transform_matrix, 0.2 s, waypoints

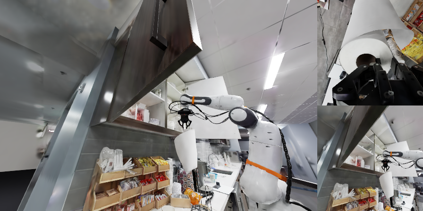R 430 -132 645, 15 -24 -96, 92 38 5, 26. Camera 50 755 483, 58 -71 40, -79 -62 4
matrix: -0.356 0.923 0.148 0.430 0.892 0.383 -0.240 -0.132 -0.278 0.046 -0.960 0.645; gripper: 0.026

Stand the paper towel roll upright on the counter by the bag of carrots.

matrix: -0.517 0.834 0.193 0.436 0.809 0.550 -0.208 -0.102 -0.280 0.049 -0.959 0.618; gripper: 0.000
